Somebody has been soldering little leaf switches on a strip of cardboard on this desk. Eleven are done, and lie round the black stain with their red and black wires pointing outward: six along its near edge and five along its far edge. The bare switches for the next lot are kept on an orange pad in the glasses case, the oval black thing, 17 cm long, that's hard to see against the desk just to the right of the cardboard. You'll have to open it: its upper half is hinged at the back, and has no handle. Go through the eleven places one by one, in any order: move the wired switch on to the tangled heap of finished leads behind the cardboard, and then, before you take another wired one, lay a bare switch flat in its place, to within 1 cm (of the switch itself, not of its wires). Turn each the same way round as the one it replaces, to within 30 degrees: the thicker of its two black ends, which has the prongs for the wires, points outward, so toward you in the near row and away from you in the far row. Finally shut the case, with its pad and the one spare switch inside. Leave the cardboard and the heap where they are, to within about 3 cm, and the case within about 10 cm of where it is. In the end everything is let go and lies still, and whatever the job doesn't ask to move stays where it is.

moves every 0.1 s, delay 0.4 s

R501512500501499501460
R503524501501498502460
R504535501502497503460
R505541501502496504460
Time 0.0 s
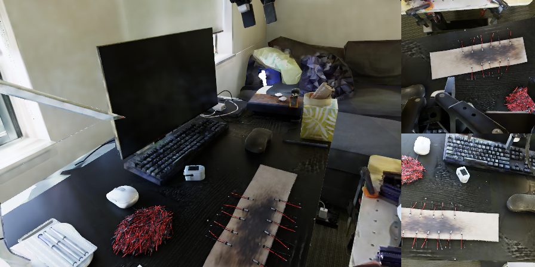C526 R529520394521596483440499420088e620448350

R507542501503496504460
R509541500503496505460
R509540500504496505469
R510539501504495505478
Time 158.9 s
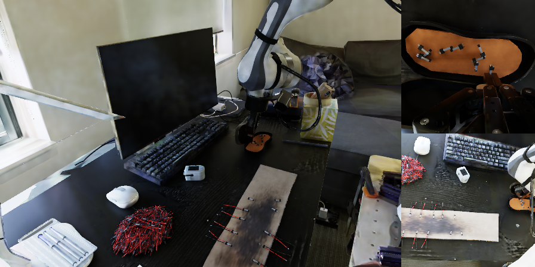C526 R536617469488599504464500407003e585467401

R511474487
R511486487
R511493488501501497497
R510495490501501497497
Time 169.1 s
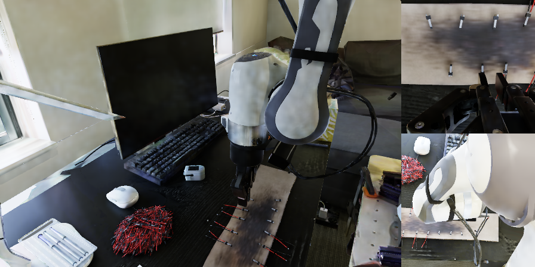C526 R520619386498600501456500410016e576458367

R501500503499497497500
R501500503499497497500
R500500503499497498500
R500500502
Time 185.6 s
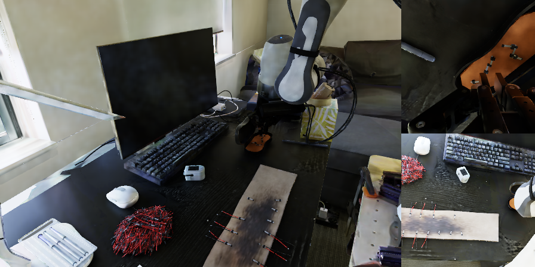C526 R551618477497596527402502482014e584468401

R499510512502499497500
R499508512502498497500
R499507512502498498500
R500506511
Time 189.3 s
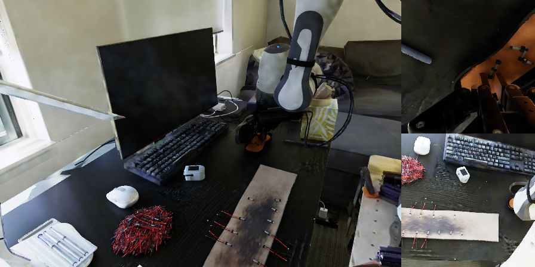C526 R550624480499596529402504481014e579473404

R499500501500500500486
R499500501500500500486
R499500501500500500489
R499500501500500500495
R499500501500500500495
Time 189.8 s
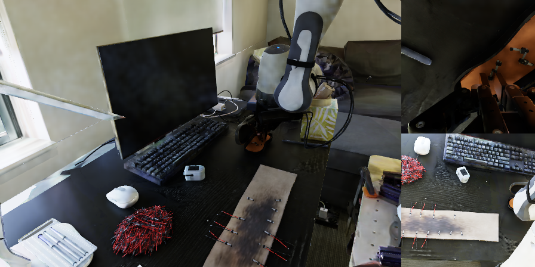C526 R550624480499596529402504481011e579473404

R499500501500500500495
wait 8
R500497499
R500494499
R500486499
R500479499
R501465498497501499495
R503454497494501498495
R506445496493501498495
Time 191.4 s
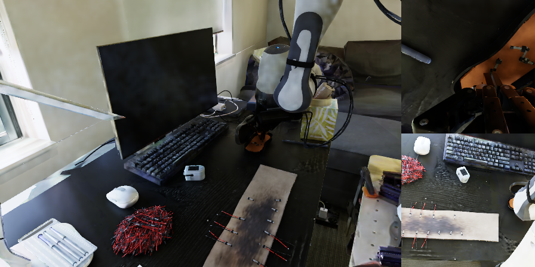C526 R550624480498596529402504481004e580472404

R508440496492499497495
R509440494492499497495
R508442491491498497495
R507459491493498498495
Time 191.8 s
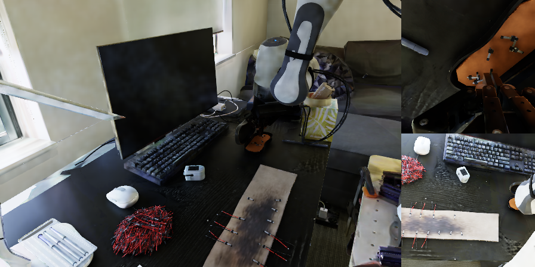C526 R548616481499596526402503483004e585468401

R506474491495498498495
R507489491496498498495
R507496491497498499495
R506498491497498499495
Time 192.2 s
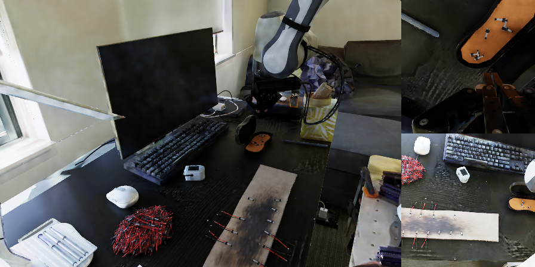C526 R549600482500598521401504483004e593461396

R506498492497498499495
R506497493498498499495
R504496494
R503496495
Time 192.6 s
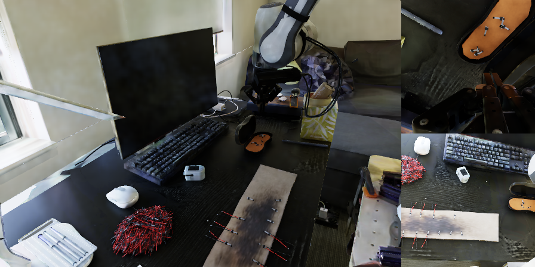C526 R549598481500598519402504483004e595459394

R502497496
R501498497
hold
hold
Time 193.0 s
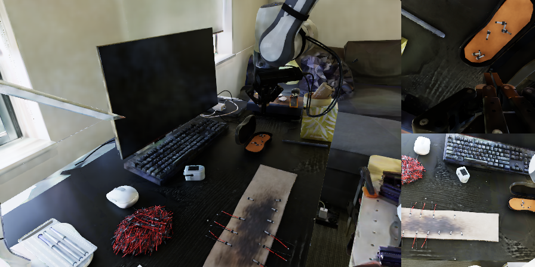C526 R550598480501598518402504481004e595459393

hold
hold
hold
hold
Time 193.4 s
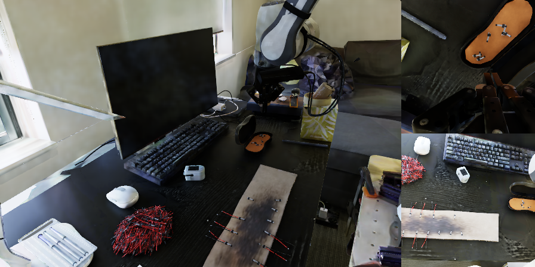C526 R551597479501598518402504481004e595458392

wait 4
R494503496499498500495e497501501
R479508480498493500495e492501498
R459516454497485500495e484501493
R440525424495477500495e476501487
R428532397494469500495e470501480
R429535377493463500495e467501474
R453525410496473500495e476501480
R464525406497471500495e477500477
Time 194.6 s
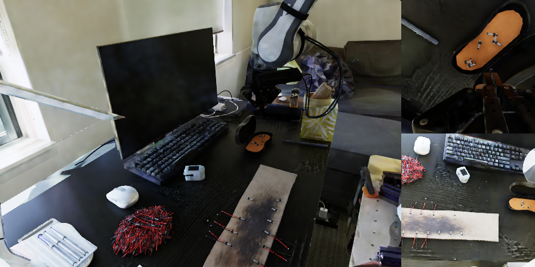C526 R542600469500599514405505470004e592458390

R475525402497468499495e478500474
R482527389497464499495e477500468
R491526385497464498495e478500464
R500523397498467499495e482500466
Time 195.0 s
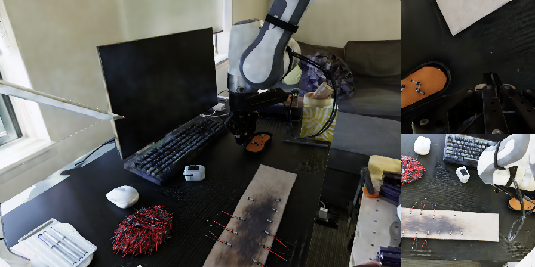C526 R523609435498600506419502441004e584458382

R507517422499473499495e488500471
R508510453500481500495e493500481
R505504482501490501495e497500490
R502501500501495502495
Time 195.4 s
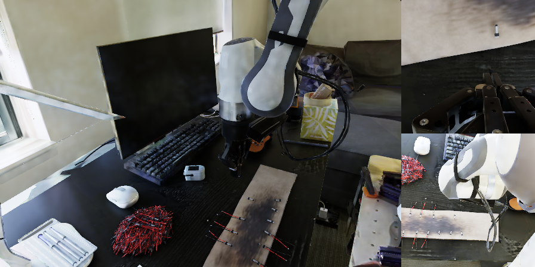C526 R518617399501600500446501416004e578458374

R499499507501498503495
R498498508501499503495
R498498506501499503495
R498499505502500503495
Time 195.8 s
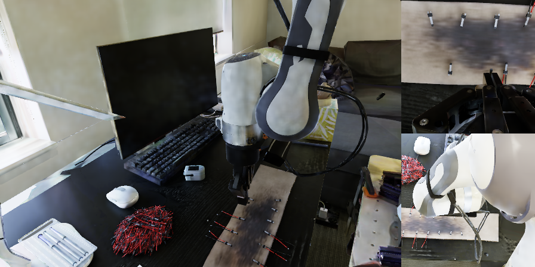C526 R520620386503600499459500409004e576458369

R499499504
R500499502
hold
hold
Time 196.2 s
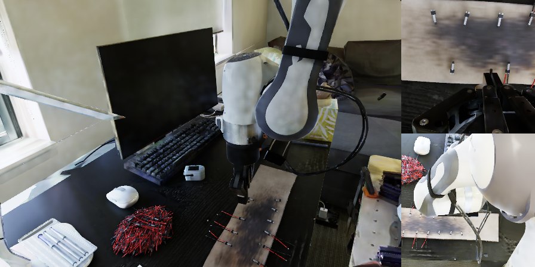C526 R520620387502600499460500408004e576458369

hold
hold
hold
hold
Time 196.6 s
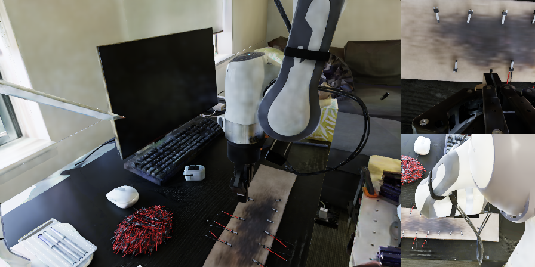C526 R520620388500600500460500408004e576458369

hold
R501504500
R501508500
R500512500
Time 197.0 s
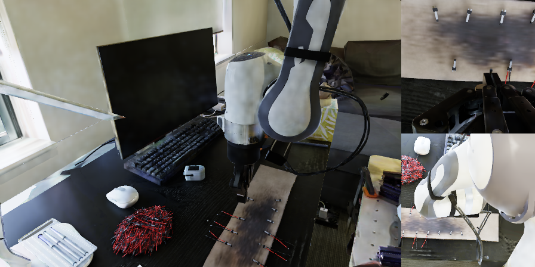C526 R520619388500600500460500408004e576458368

R500516500
R499518500
R499520500
R498518500
R497516500
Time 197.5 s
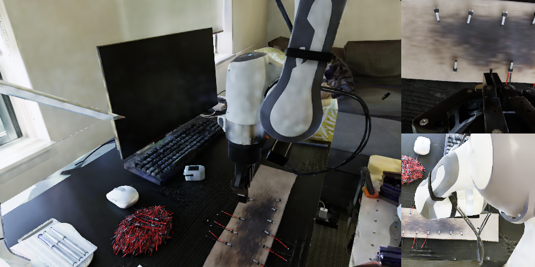C526 R520620388500600501461500408004e575458369

R496513500
R495511501
R494510501
R494509501
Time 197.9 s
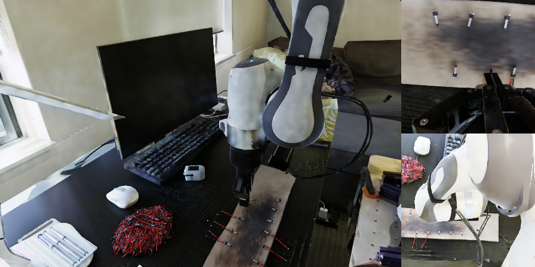C526 R521623388500600501461500408004e573460369

R494509501
R494508501
R494508501
R495506501
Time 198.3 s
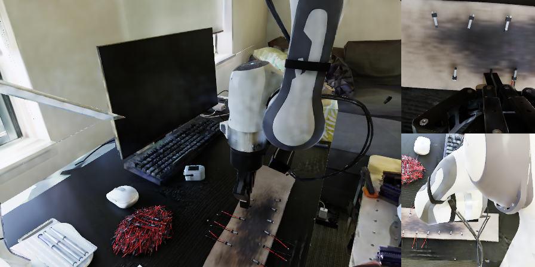C526 R522624387500600501461500408004e572461370

R497504501499500499514
R499501501500500500513
R500499500500500500512
R501498500
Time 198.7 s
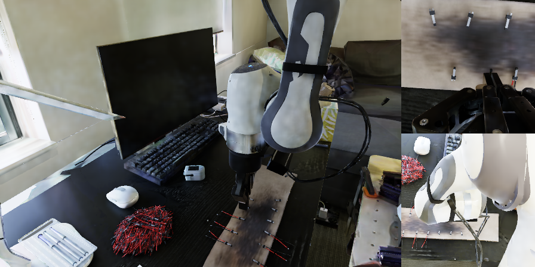C526 R520626388500600500460501408004e570462370

R501498500
R501498500
R501498500
R501498500
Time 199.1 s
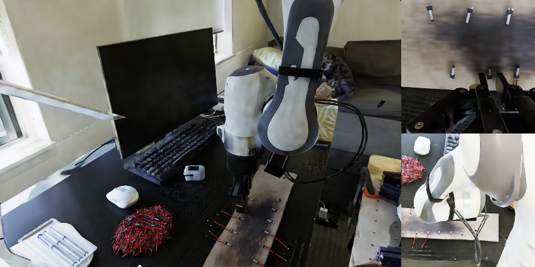C526 R520627388500600500460501408017e569462371

R501498500
R501498500
R501498500
R501498500
R501498500
R501493500
R502489500
R501483497
R503479494
R502482488499502498500
R501487484499504498500
R500492481499504498500
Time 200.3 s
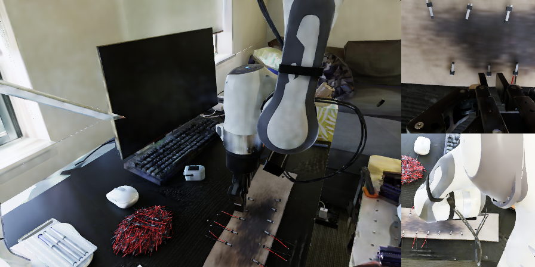C526 R518625388499600501460500408017e571461370

R502496483499503497500
R503498485499503497500
R503499487499503497500
R502498488499504498500
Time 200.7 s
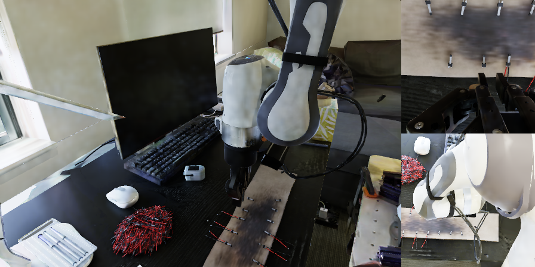C526 R517620386498600501457500410017e574459368

R501498488499504498500
R501498488499504498500
R501498490499503498500
R502498493499502497500
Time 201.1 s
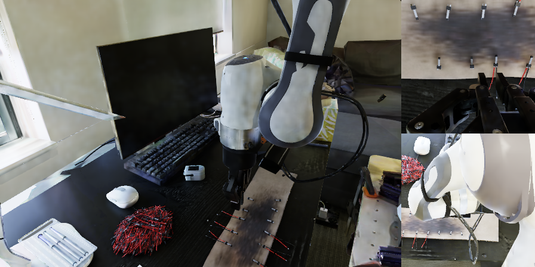C526 R516620383498600501455500411017e574459367

R503499495499501497500
R504499496499501497500
R503499497
R503499497
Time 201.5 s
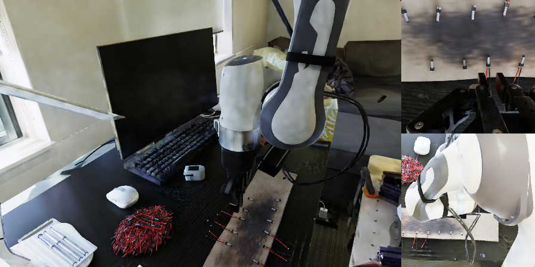C526 R515620381498600501452500412017e574459366

R501499497
R500499498
hold
hold
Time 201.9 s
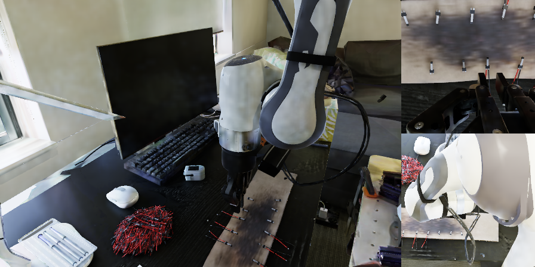C526 R516620381500600501452500412017e574459365

hold
hold
hold
hold
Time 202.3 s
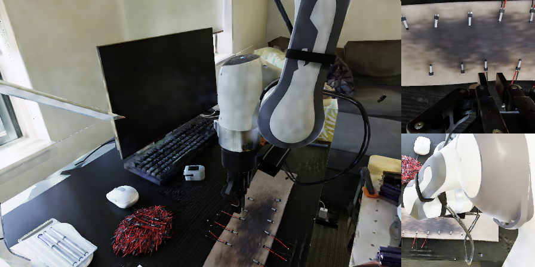C526 R516619380501600500451500413017e574458365

R503507499500497500513
R507513498500495500513
R507517498500495500496
R506520498500496501488
R503520499500497502486
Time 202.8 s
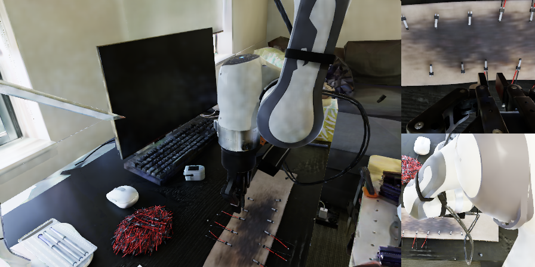C526 R516619380501600500451500413020e574458365

R500519499500498502495
R499517500
R497514500
R495511500500499503500
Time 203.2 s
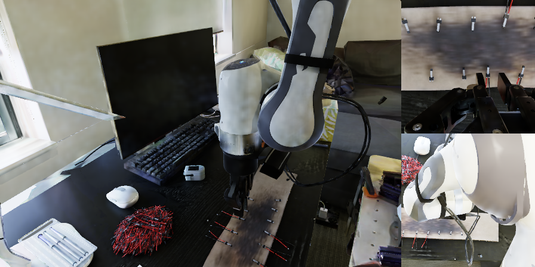C526 R518622380503600500454501411016e572460365

R495509500500499503500
R495508500500499503500
R495507500500499503500
R495506500500499503500
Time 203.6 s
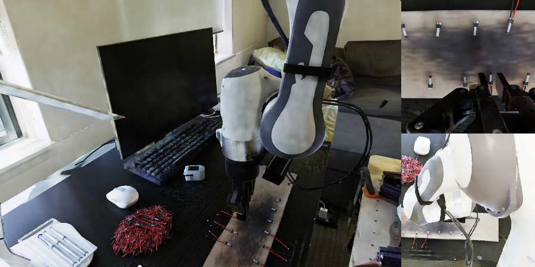C526 R519625379503600500454501411017e570461366

R497506500
R498504500
R499502500
R499500500500500500483
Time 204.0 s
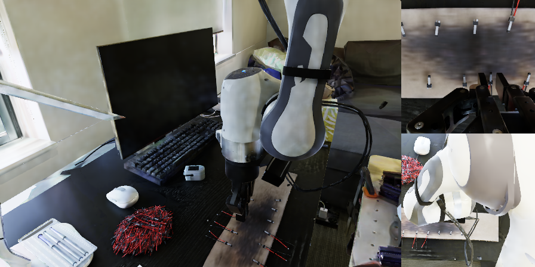C526 R519626380502600500455501411017e569462366

R499500500500500500483
R500500499500500500486
R500500499500500500495
R500500499500500500495
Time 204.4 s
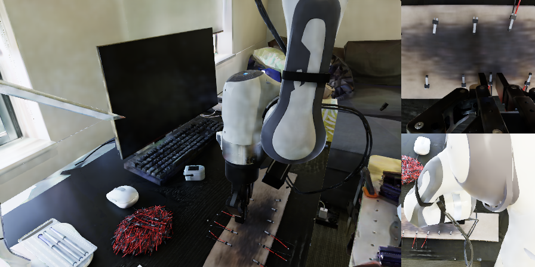C526 R518627380500600500455500411014e568463367

R500500499500500500495
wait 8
R501497500
R501494500
R501486500
R501478500
R497471502
R496467503
R499472502
R502478502
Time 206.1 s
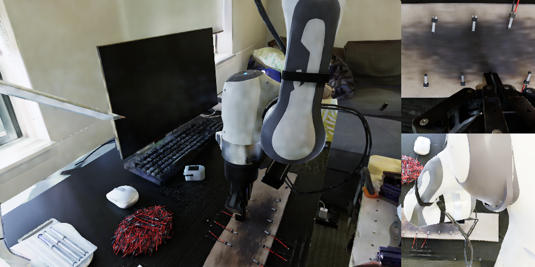C526 R517626380500600500455500411004e569462367

R504485501
R506490500
R507492500
R507492500
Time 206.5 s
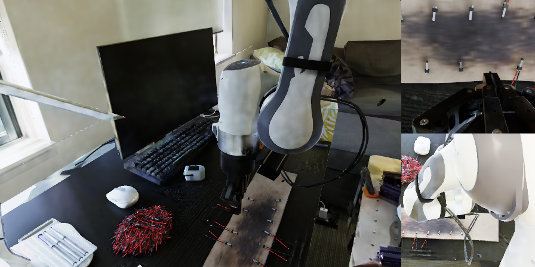C526 R515621380498600500455499411004e572460366

R505492501
R504493501
R503495500
R503498500
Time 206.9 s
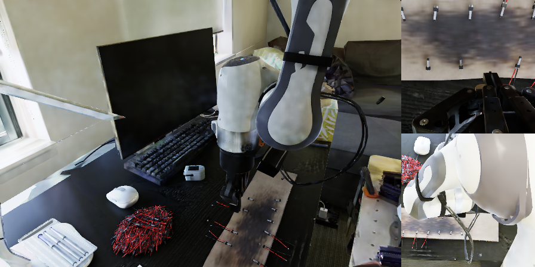C526 R515620380500600500455500411004e574459366

R503501499
R502502499
hold
hold
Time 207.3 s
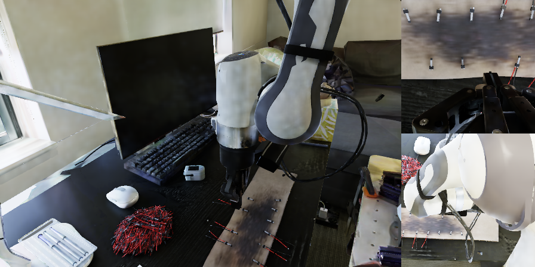C526 R516618380500600500455500411004e576458365

hold
hold
hold
hold
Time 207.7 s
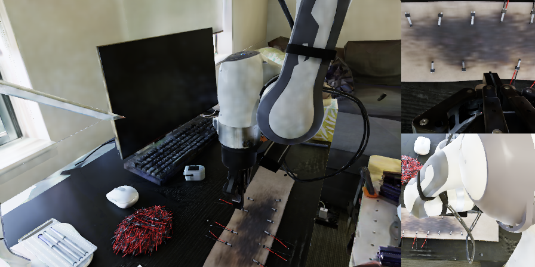C526 R516618380501600500455500411004e576458365

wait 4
R487499499501499501495
R475497496
R464496494501498501495
R458497492
R457499492501499499495
R457500492
R458501492501500498495
R458501492
R458503492501500498495
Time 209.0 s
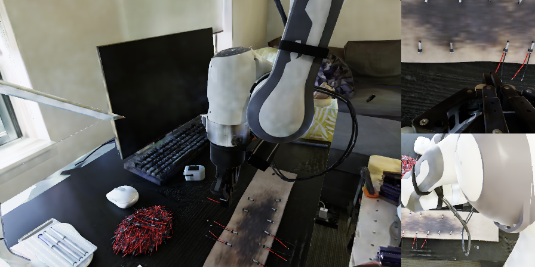C526 R506615378497600500458499409004e574458364

R458505492
R458507492501500498495
R458509492
R457509493
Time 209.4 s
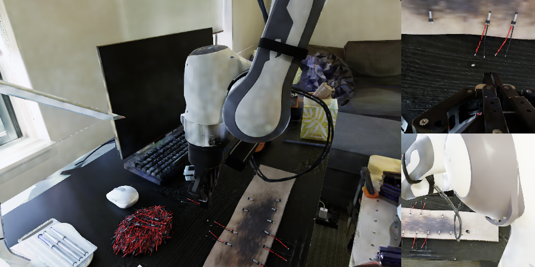C526 R494613376495600501460499408004e570461363

R457509493501500498495
R457510493
R457511492
R458514492502501498495
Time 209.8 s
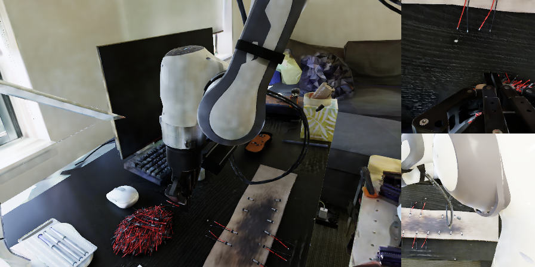C526 R482613374494600501461499408004e565464363

R461516493
R469516494502501498495
R480516497501501497495
R489516500501501497495
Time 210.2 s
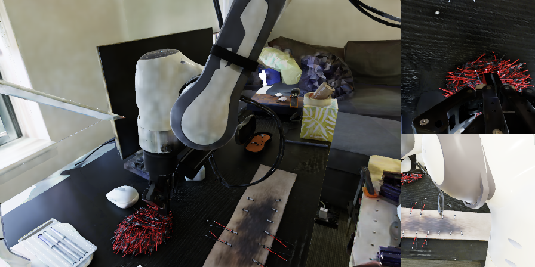C526 R470614371493600501463498407004e559469362

R494514501501502497495
R497512501501502497495
R498509501501502497521
R498506501501502497521
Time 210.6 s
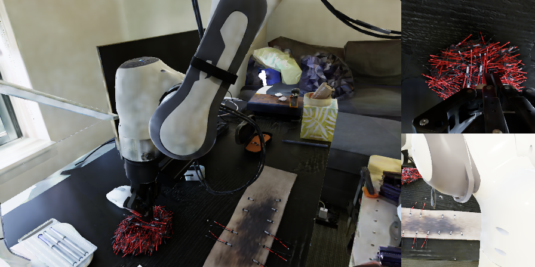C526 R463617370492600501464498407004e555473362

R498505501501502497520
R499505501501502497511
R500505501501502497500
R499505501
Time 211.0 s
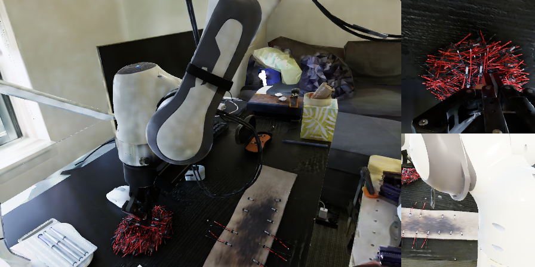C526 R463619370493600501464498407015e553475362

R499504501
R499502500
hold
hold
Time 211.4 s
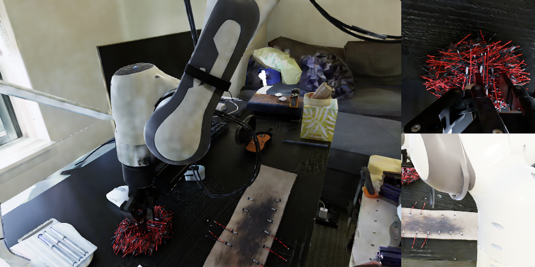C526 R463619370494600501463499407026e553476362

hold
R501499501
R501499501
hold
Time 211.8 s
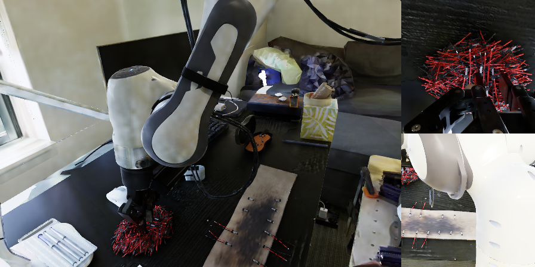C526 R462620370495600502462500408026e552477362

R501494501
R501490500
R501482500
R502476500
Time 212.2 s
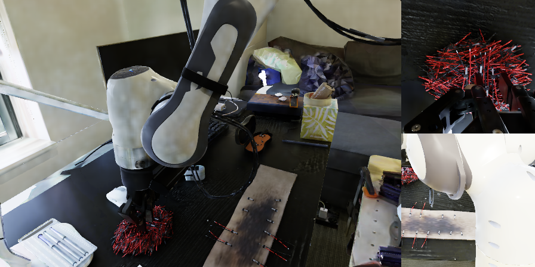C526 R462620370495600502462500408026e552476362

R503478500
R504483499
R505490499
R506495499
R506496499
R506496499
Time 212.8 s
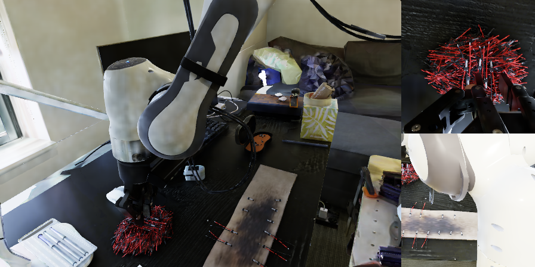C526 R461615370495600502462500408026e553475362

R506496499
R505497499
R504497499
R503498499
hold
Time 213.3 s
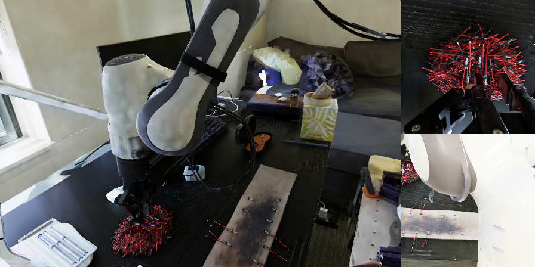C526 R461615370495600502462500408026e554474362

hold
hold
R498501499
R498501499
